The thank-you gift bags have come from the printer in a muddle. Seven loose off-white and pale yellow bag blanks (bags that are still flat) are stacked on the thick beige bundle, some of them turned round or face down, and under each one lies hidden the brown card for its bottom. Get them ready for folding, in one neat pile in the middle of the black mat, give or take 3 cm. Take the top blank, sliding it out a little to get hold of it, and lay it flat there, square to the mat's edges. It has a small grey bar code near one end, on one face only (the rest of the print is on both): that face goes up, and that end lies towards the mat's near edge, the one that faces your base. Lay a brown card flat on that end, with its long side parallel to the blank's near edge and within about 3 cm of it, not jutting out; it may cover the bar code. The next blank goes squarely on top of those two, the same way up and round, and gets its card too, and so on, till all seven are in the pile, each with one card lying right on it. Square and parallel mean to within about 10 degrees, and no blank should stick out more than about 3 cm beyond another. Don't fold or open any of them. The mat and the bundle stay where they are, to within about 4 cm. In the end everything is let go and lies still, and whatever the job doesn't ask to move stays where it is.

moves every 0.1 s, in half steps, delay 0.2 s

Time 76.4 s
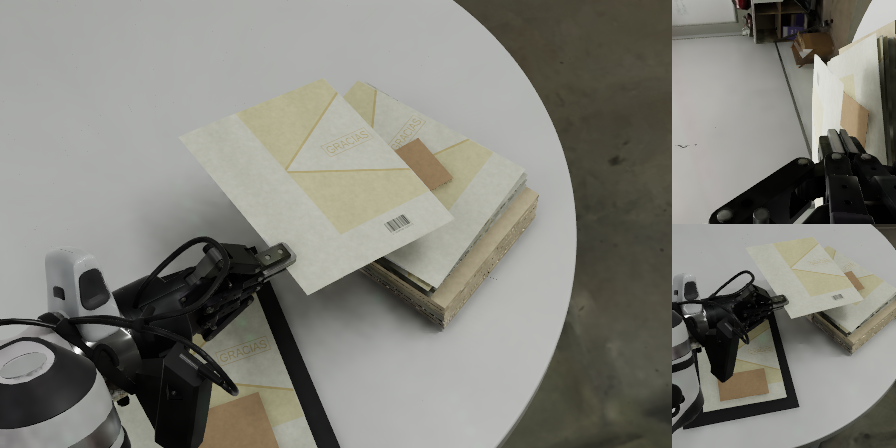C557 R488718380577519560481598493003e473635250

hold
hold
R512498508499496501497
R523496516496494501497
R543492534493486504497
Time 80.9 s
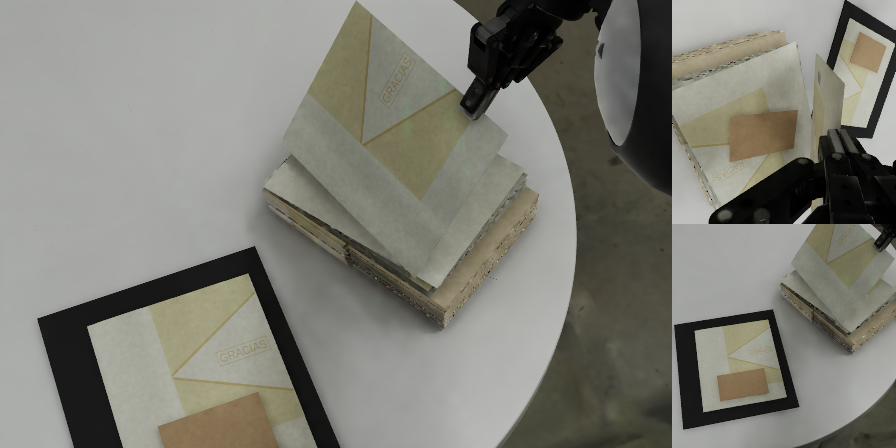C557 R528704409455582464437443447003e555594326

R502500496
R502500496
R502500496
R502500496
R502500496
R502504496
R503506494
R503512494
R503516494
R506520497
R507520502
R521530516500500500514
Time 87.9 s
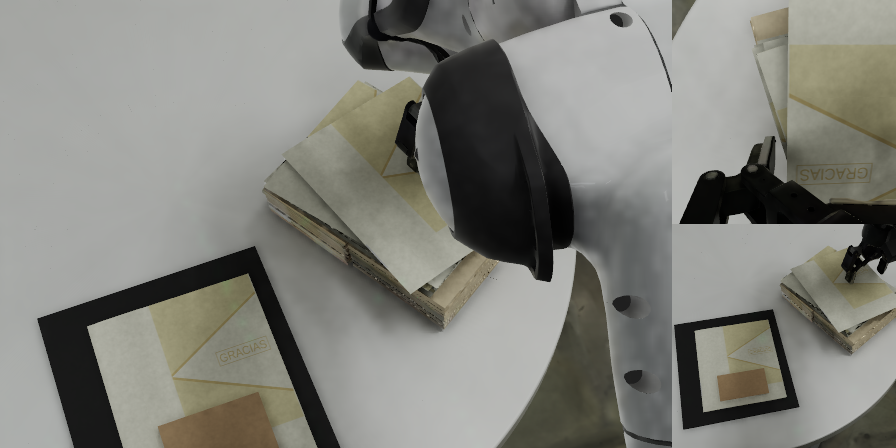C557 R527744426493600494422490438088e536611332

R503498497
R503500497
R502500496
R502500496
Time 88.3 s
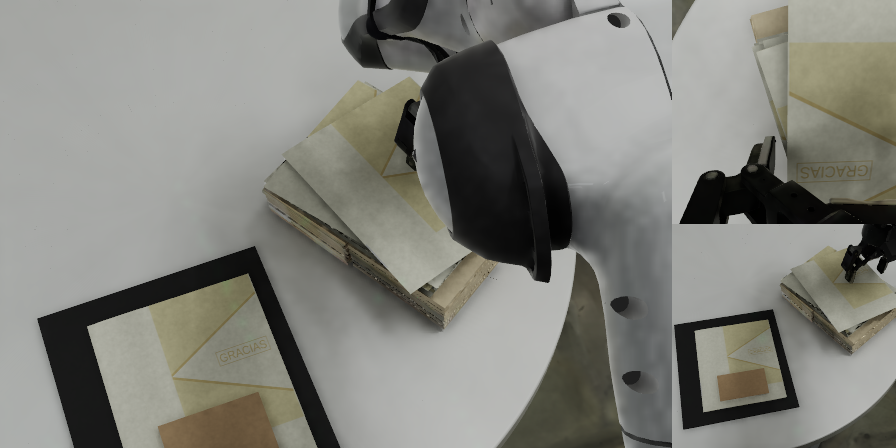C557 R527743426493600494422491438088e536611332

R502500496
R499500493
R498502491
R495502488
R493502487
R492500486
R492500486
R492498486
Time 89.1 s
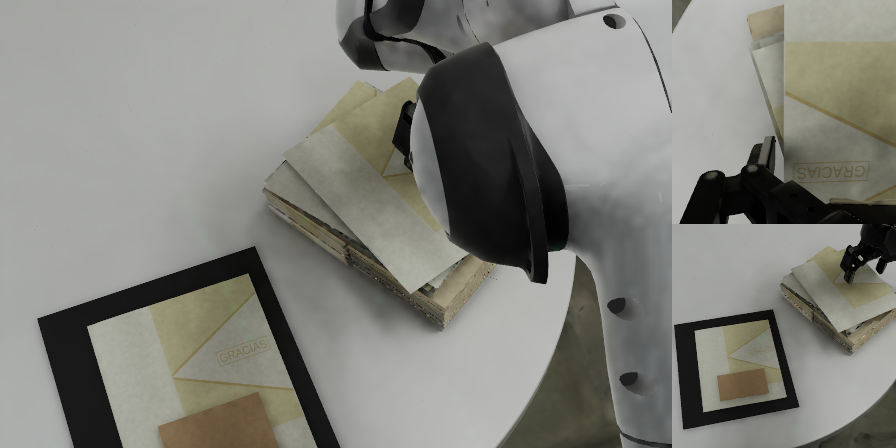C557 R526744425493600494422490438088e536611332

R492498486
R491496484
R491496484
R492494483
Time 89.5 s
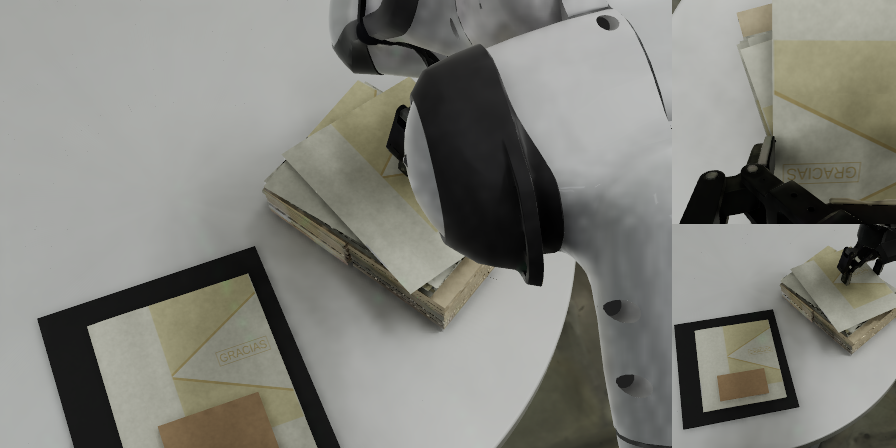C557 R525744424493600493423490438088e535611332

R492494483
R491492481
R489492480
R488490478
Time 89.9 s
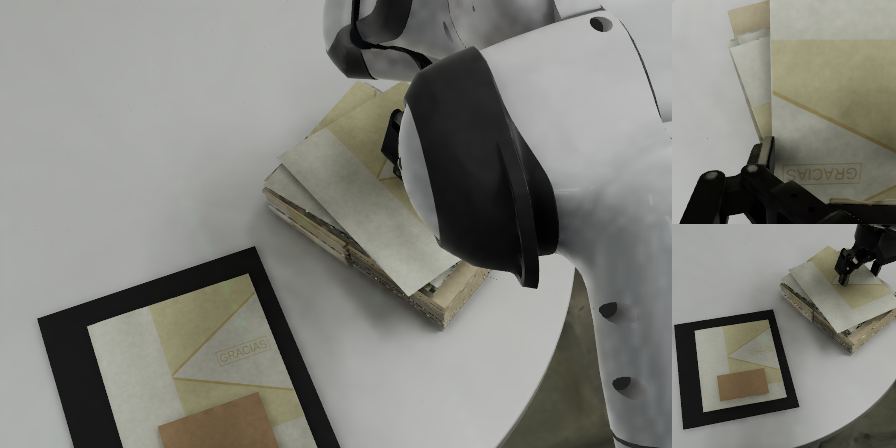C557 R524745424493599493423490437088e534611331

R484490477
R484490474
R483490472
R483488472
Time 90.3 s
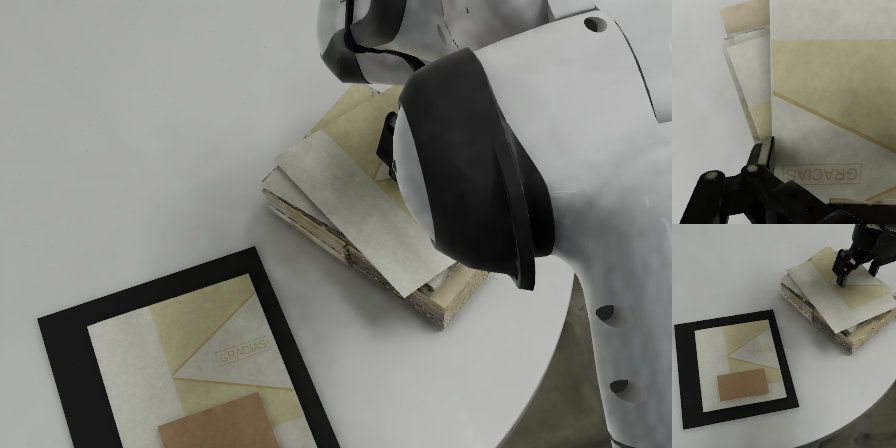C557 R522745423493600493423490437088e534610331

R483488472
R483488472
R484488474
R486486473
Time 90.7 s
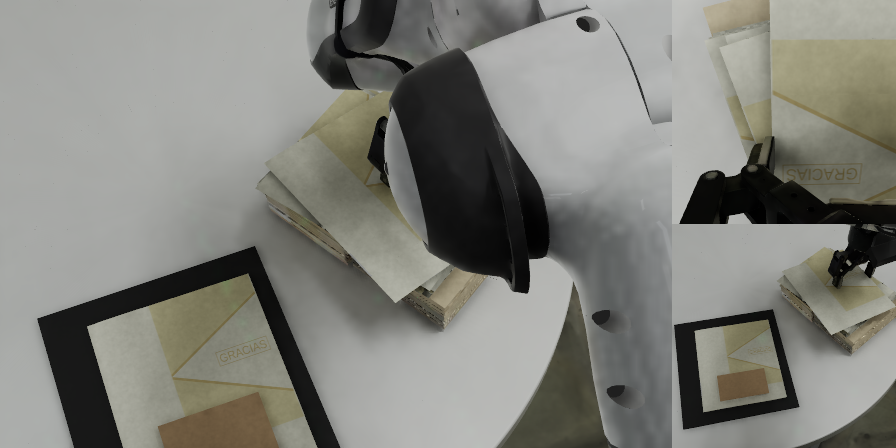C557 R520745421493600493423490437088e532609330

R487486474
R487480474
R488476475
R481460471
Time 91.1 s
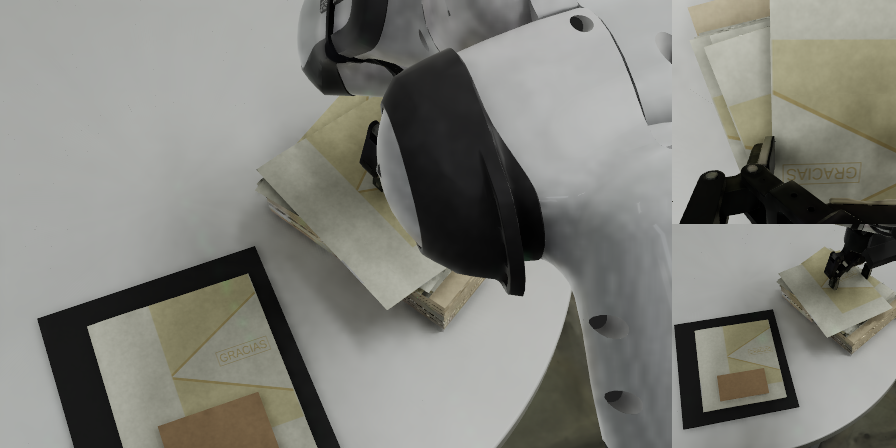C557 R518744420494600493423490437088e531608330

R476446468
R455414449515510484487
R438386430527516467487
R422392406536514442475
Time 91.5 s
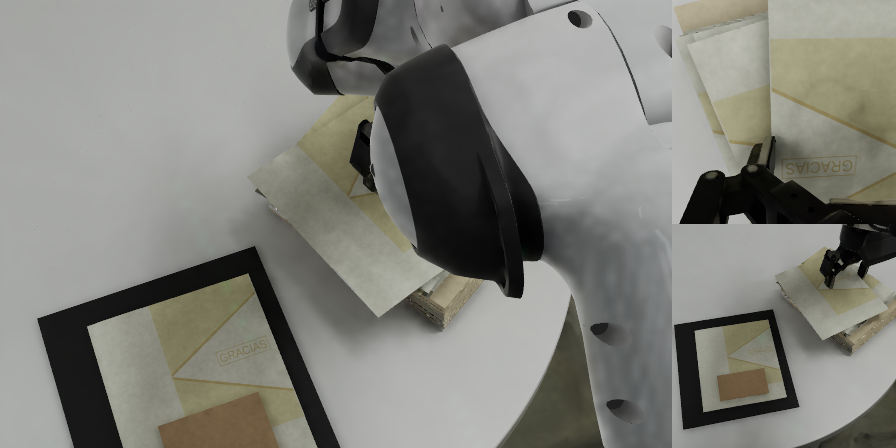C557 R515741418494600494422491438086e529605326

R411412389540512428485
R436444407532508443486
R448474420532506440483
R466492436532504435488
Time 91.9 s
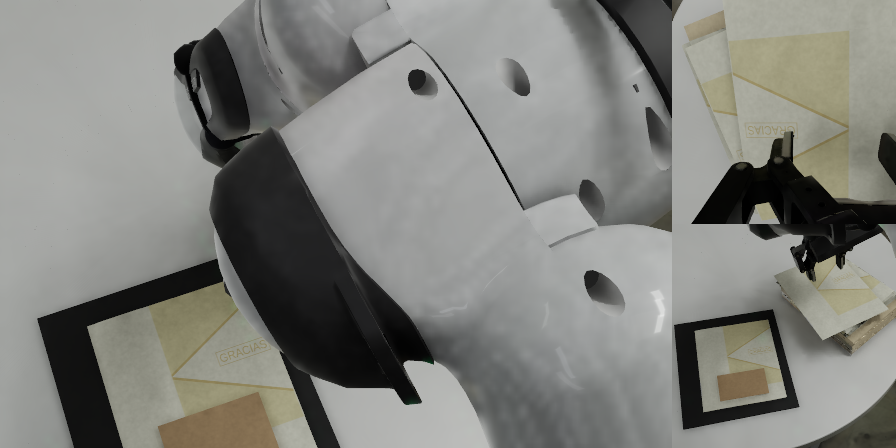C557 R503727409521597508420522444062e512595311

R476516451541498424482
R465538459550492416492
R463564474562480423488
R465584492570472435495e387696381
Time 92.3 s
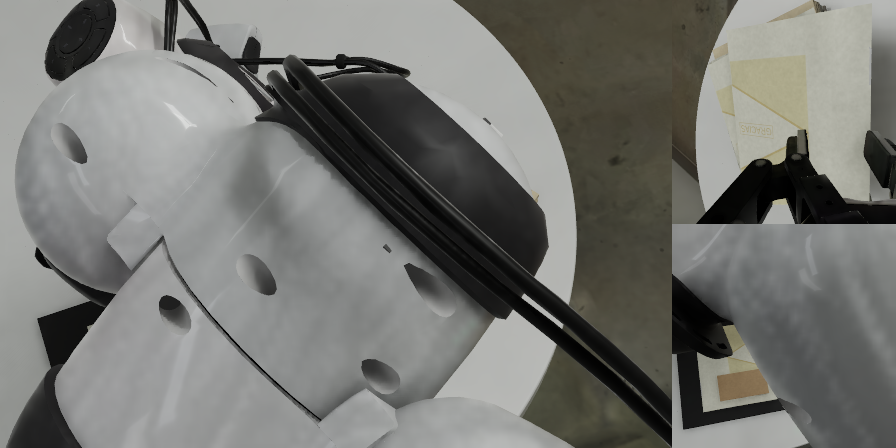C557 R493725397550583523432554451042e492600292

R487566509554476455500e428652422
R505542523532484473500
R513516534516490488500
R514498536506496495500
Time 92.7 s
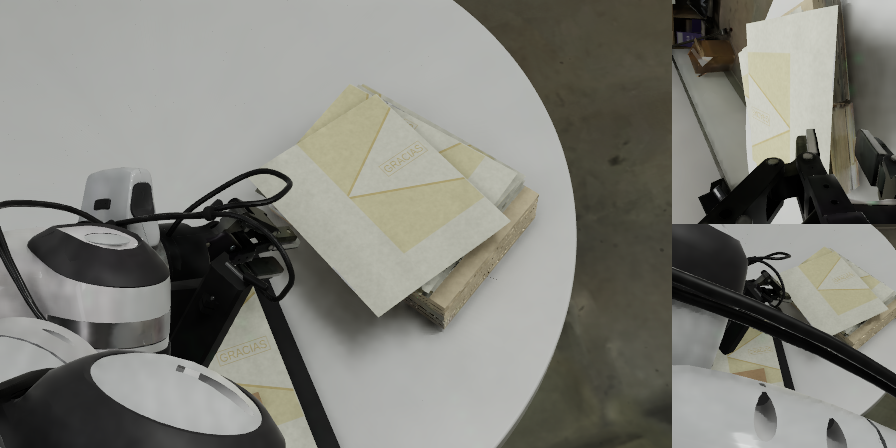C557 R486735390568555549457583466033e477620275

R512494527
R508500514
R507508505
R504512496
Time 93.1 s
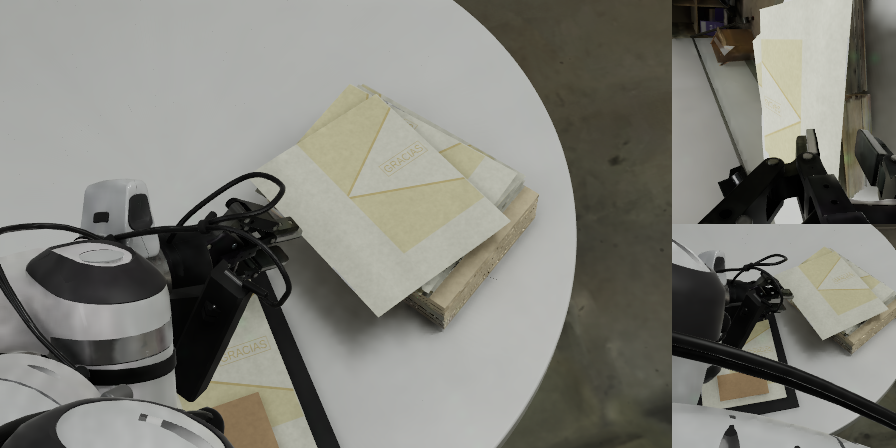C557 R487734394568549554461587470033e475626273

R500512489
R498510489
R498504491
R499500496
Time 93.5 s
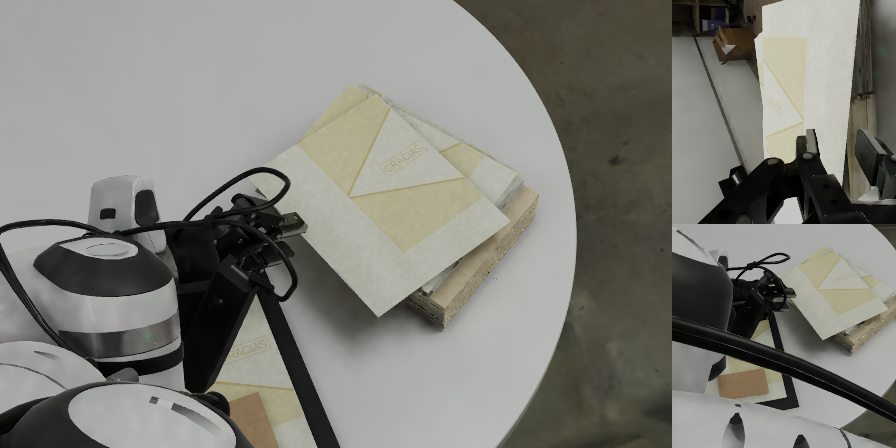C557 R488735395569549554462587469033e475626275

hold
R504498499
R504498499
R503500497
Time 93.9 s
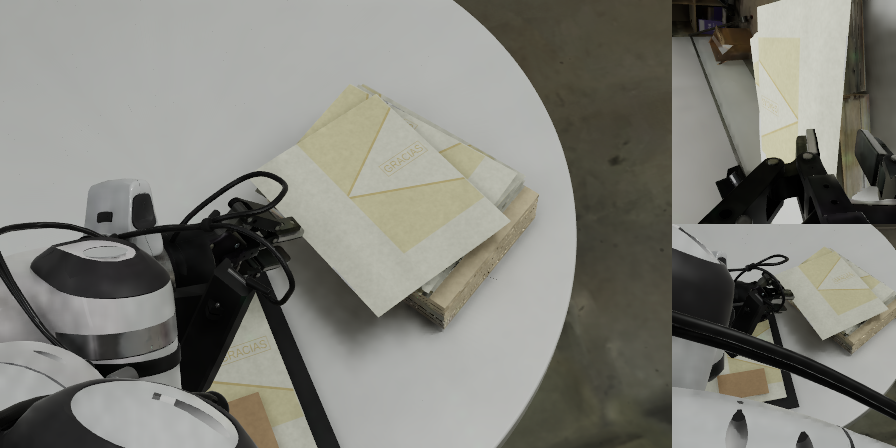C557 R487736394568550553461587469033e475626275

R503500497
R502500496
R503500497
R503498497
R503498497
R510506502500498500500
R517514506500494500500
R525522515
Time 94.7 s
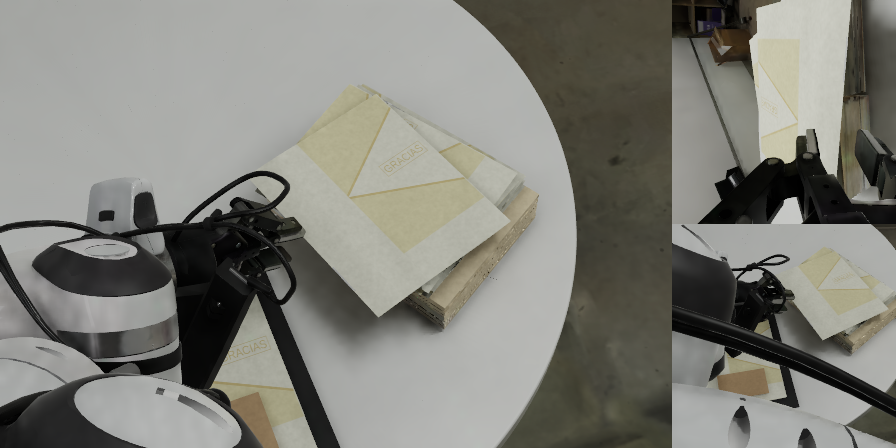C557 R488736394568550553461586469033e476625275

R530526521
R531528528
R528528534
R524528532
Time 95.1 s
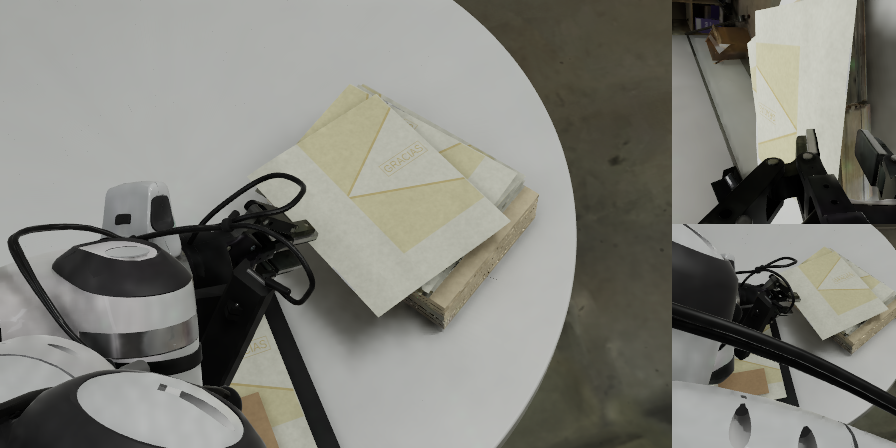C557 R491738395568551553461586467033e476626276

R520526531
R512522527
R506518524
R501514521
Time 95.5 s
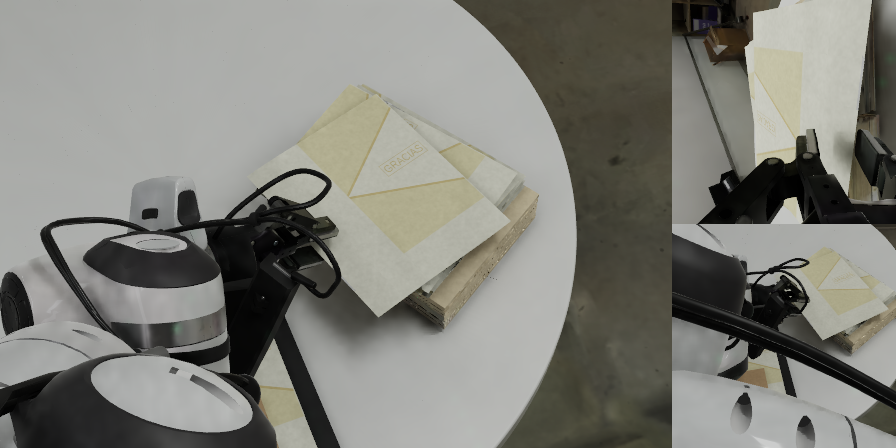C557 R496740398568551553461586467033e476627279

R495512518
R494510517
R492510518
R491506517506496497466
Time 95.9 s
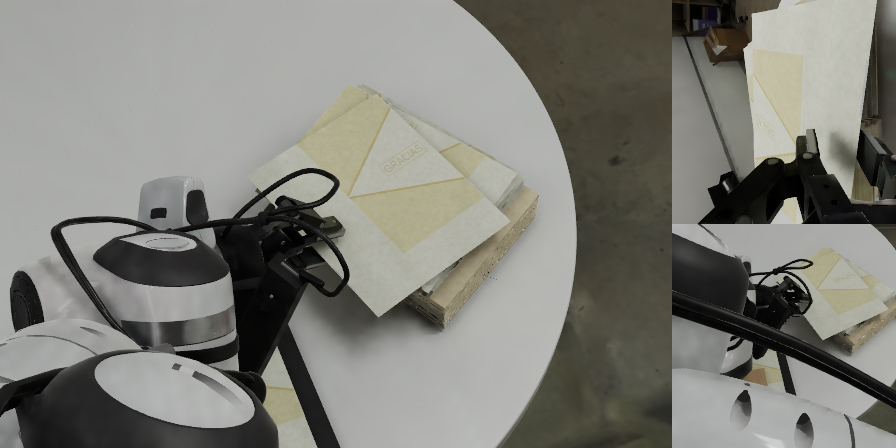C557 R497741398568551553461586466033e476628279

R492502515506498497466
R495486513509498495470
R497468511512498489481
R502444514515498484486
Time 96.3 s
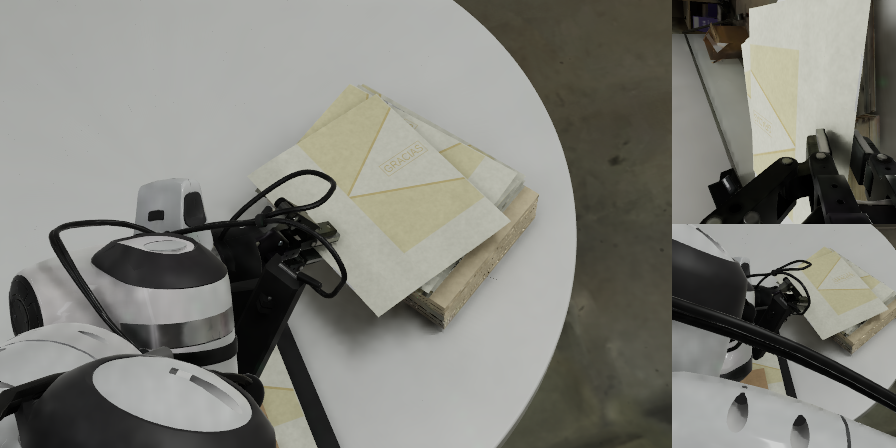C557 R496742399567551554461586467017e476629279

R507428513518500481487
R508414512515500484490
R510404510513500485492
R518402511513500485495
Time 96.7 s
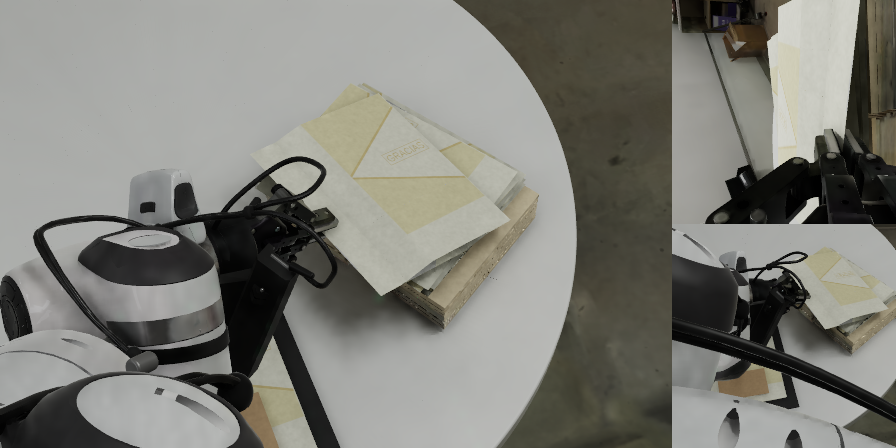C557 R497735401570544557467590472006e475629277

R529396511515500481500
R527422502511502485500
R520448495506502489500
R512470489503502494496
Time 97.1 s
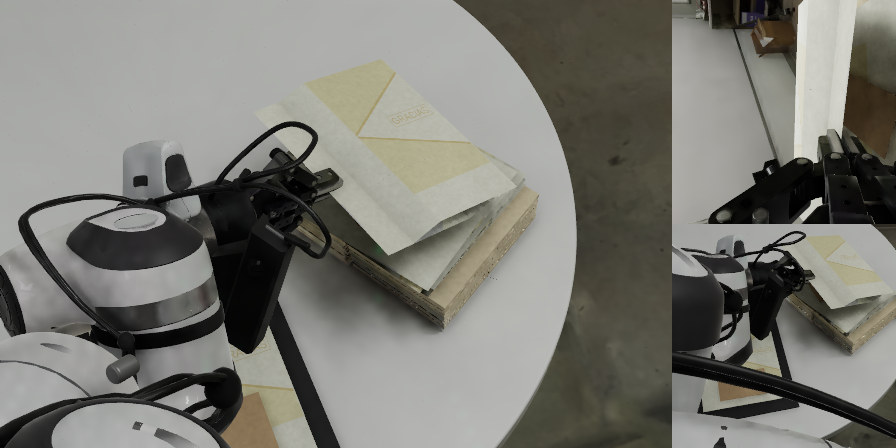C557 R499723405572535560473594478004e475628274

R508478488
R506478489
R505478490
R503480492
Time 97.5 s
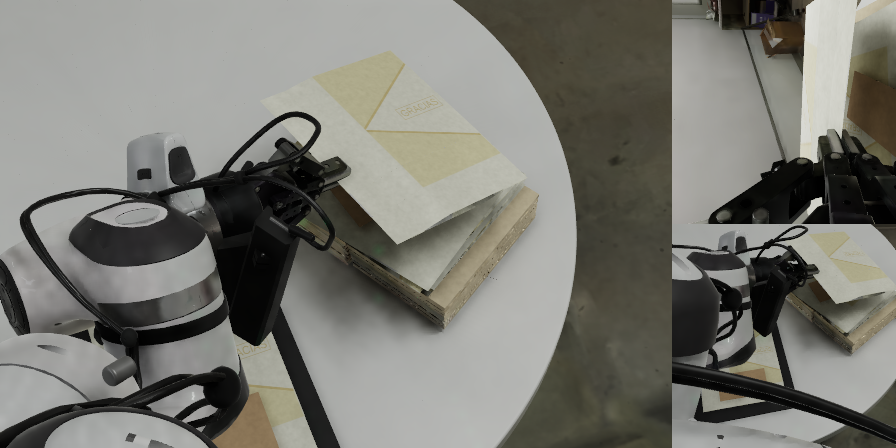C557 R500720405573533561475594479004e475628273

R502486493
R502494493
R502498496
hold
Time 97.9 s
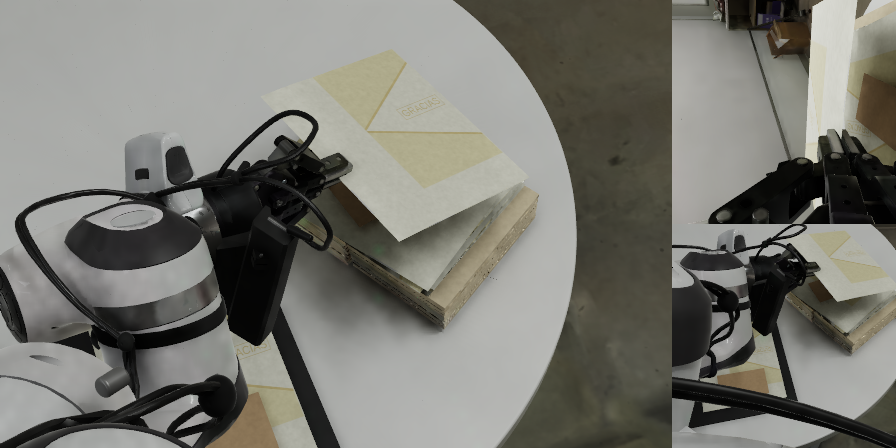C557 R500718404573531561477595480004e474628271

hold
hold
hold
hold
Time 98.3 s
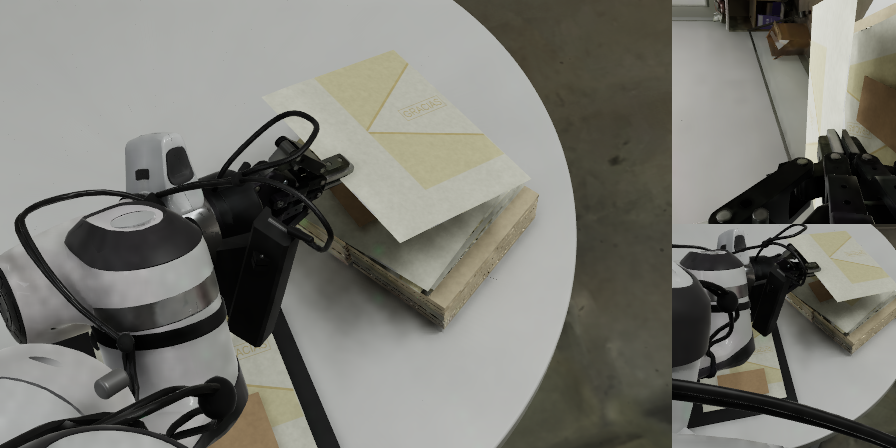C557 R501717404573531561476595480004e474627271

hold
R501504501
R485482514484506509496
R468458524468512519496
R432420544443520547496
R400388560421528573496
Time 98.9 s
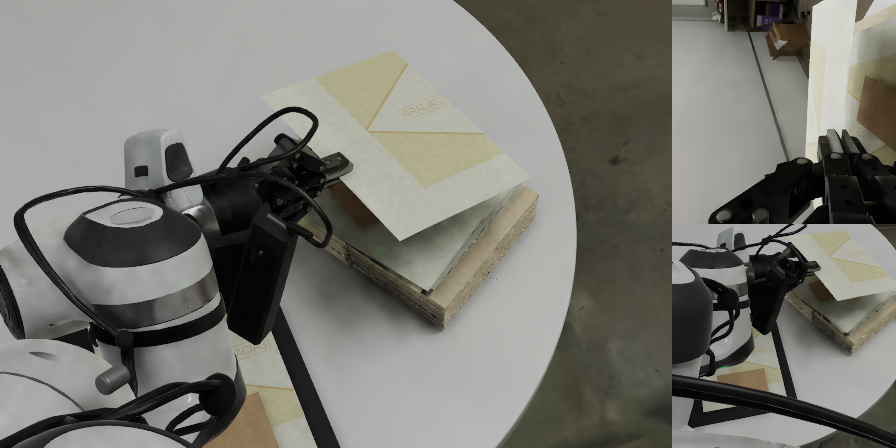C557 R500716404574532559476595478004e476624273

R377382559414526599496
R365380557418520614496
R363438517435510618496
R362506475447502614496
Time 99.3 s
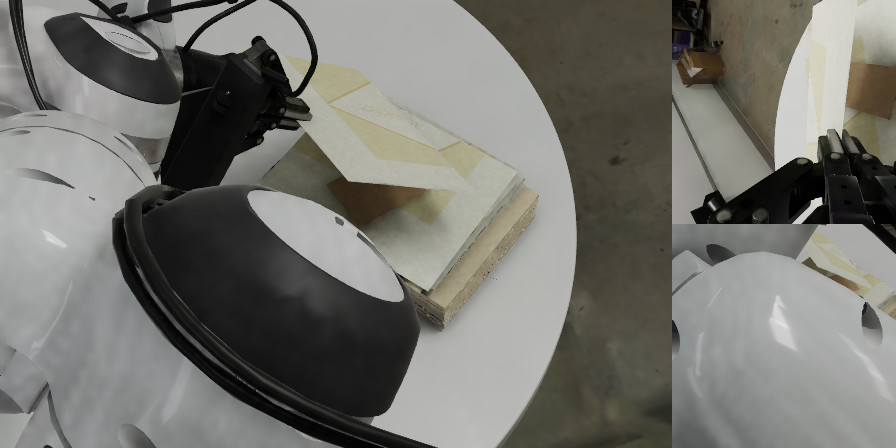C557 R489703411563571531445569454004e488604289

R371580426456498603496
R384624398464498596496
R427626374468506587496
R470606362471514578496e583456519
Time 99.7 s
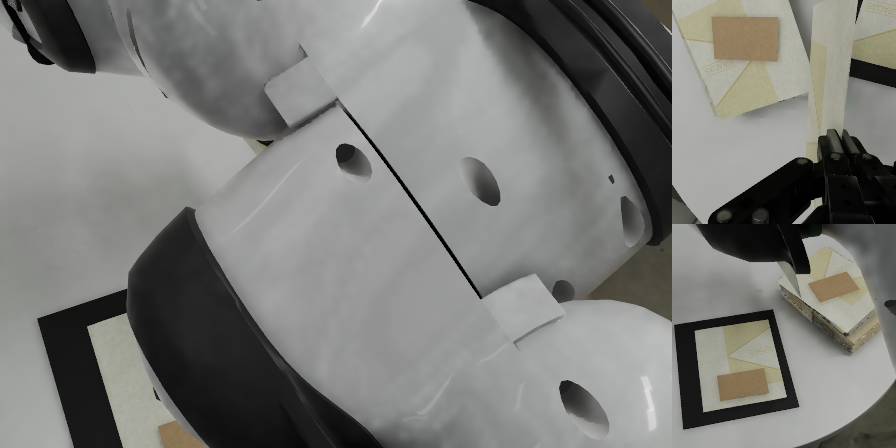C557 R470697409509600504419509443004e509588303

R505574340469524570496e592442505
R524550323466532564496
R534538330467532550496
R537538346469530537496
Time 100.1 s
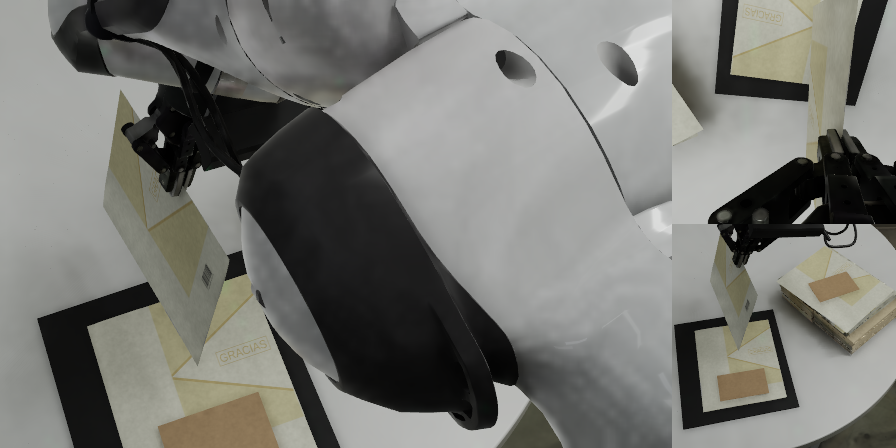C557 R461712389466593486421464450004e519584307

R532548394479522519496
R522556433486516508496
R513558467493510501496
R509558486496508498496
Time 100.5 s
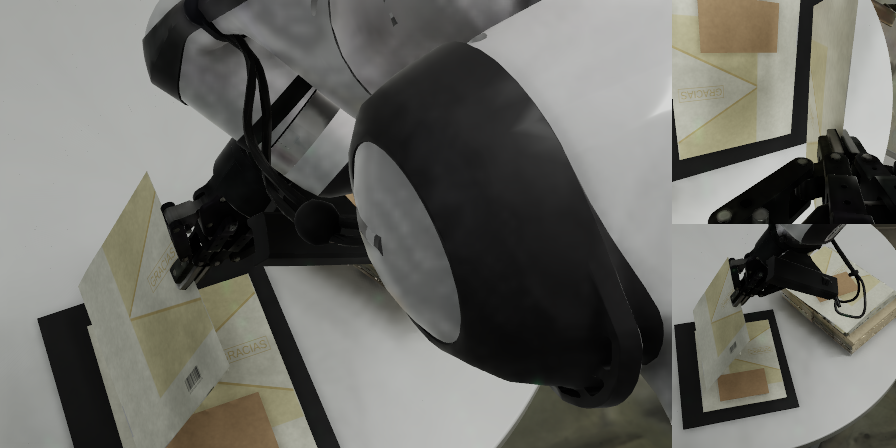C557 R465716369446581478426442465004e528578306

R507554496499508499496
R510550502497508497496
R511546503497508497496
R510540505499508496496
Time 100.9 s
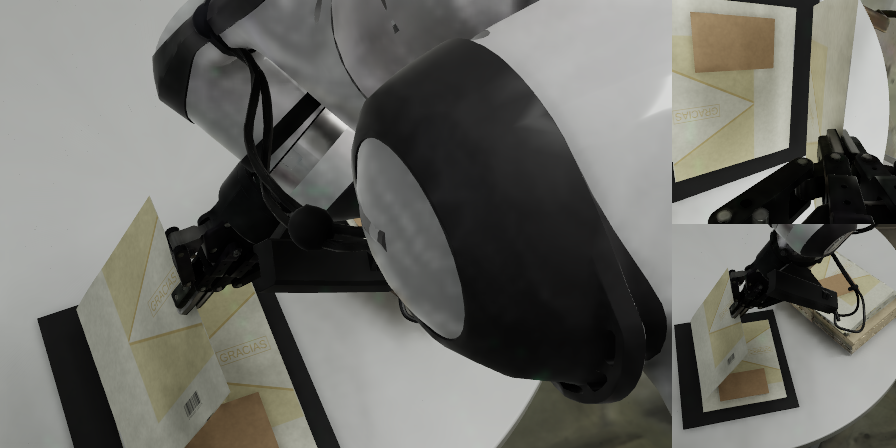C557 R465719366445580477427440466004e528579306

R508538506499508496496
R508538506499508496496
R508534503497508497496
R506526503
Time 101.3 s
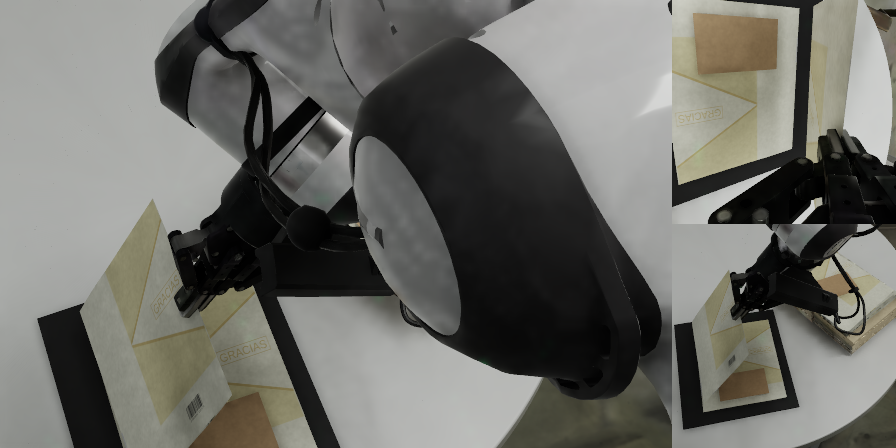C557 R465720366445580478426441467004e528579307

R501514504
R498502507
R495496507
R496494504
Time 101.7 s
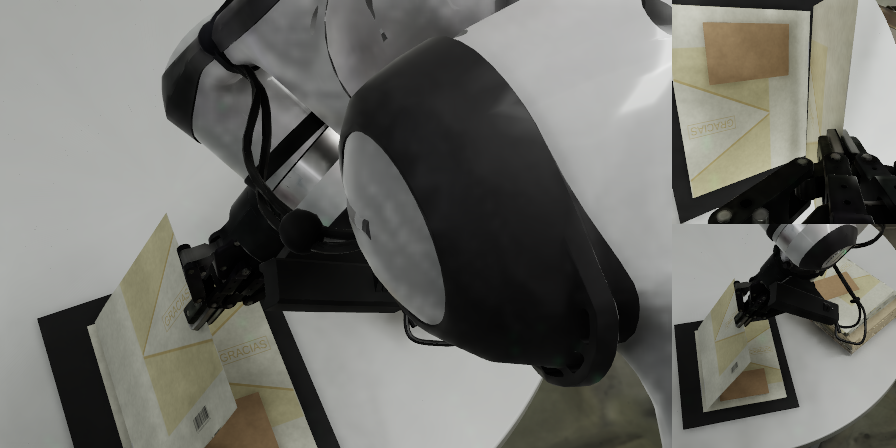C557 R467725366445581478425441470004e527581309

R497496500
R499498499
hold
hold
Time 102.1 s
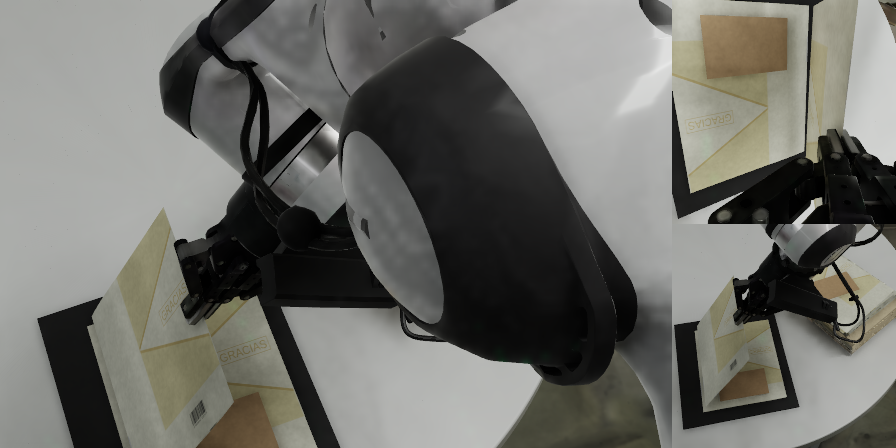C557 R466724366445581479425441470004e527582309

hold
R501502499
R501506499
R503512497
R504516499
R517526503
R529532511
R543550520503498500514
R551566526503498500513
R551582526500500500520
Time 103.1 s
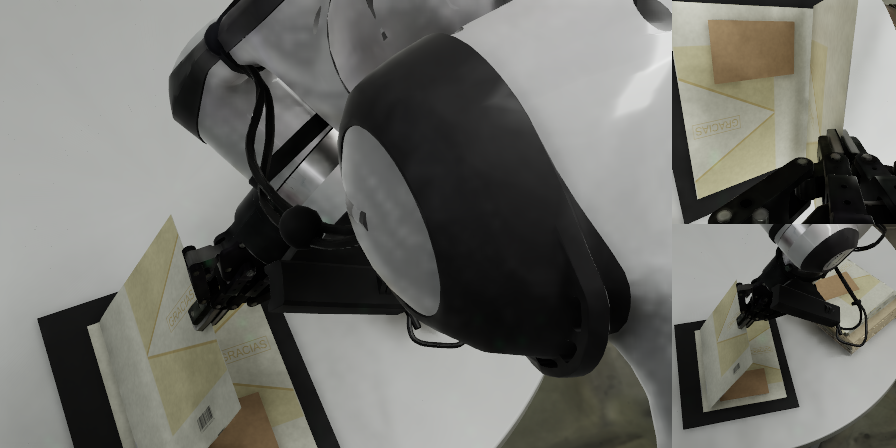C557 R468727366445581478425441470004e527583311

R549592526500500500511
R537594523500498500510
R527594521
R516586518
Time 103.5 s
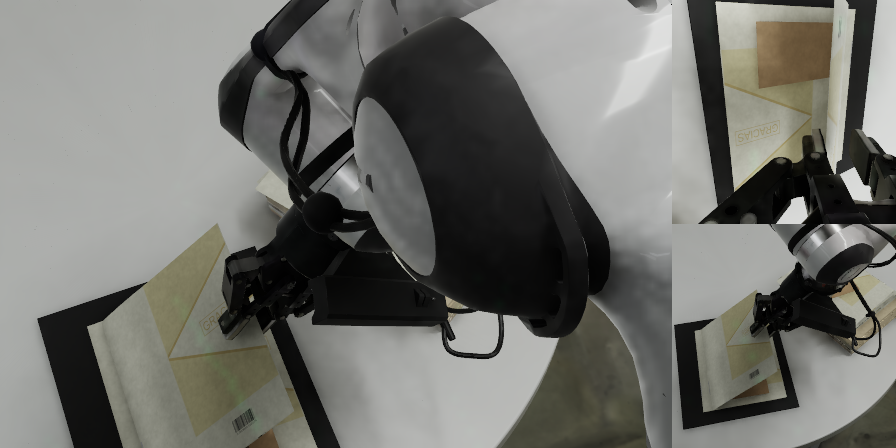C557 R476737369445581479425441471025e528589316

R508580514
R504564513
R502550511
R508528514
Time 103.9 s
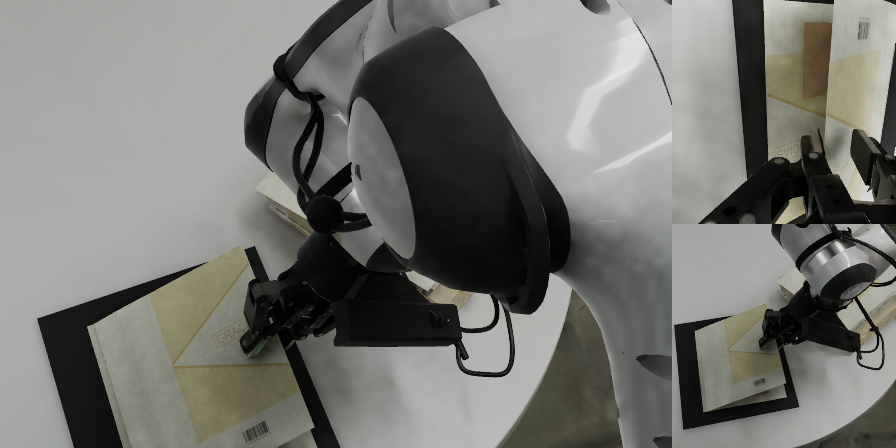C557 R480749370445580478425441471027e528597322

R516512518
R527484521
R539464521
R532432514505498493500
